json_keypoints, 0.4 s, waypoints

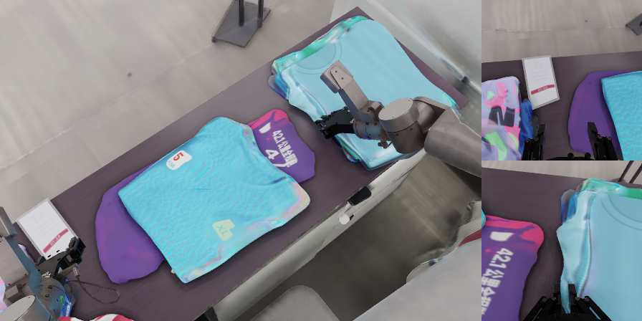R 432 -415 34, 64 5 -77, 9 -100 1, 9. L 466 194 171, 62 -18 -76, -12 -98 14, 56. Camera 125 59 943, 34 -26 -90, -61 -79 0
{"right": {"points": [355.2, -421.3, 125.7, 430.4, -400.2, 33.4, 433.1, -429.4, 33.7]}, "left": {"points": [391.5, 216.1, 262.6, 461.1, 156.8, 176.2, 470.3, 231.3, 165.8]}}

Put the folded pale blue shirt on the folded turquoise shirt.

{"right": {"points": [355.0, -394.7, 159.1, 431.1, -376.3, 67.6, 433.3, -396.2, 67.6]}, "left": {"points": [391.3, 216.1, 262.6, 461.1, 156.9, 176.2, 470.2, 231.4, 165.8]}}
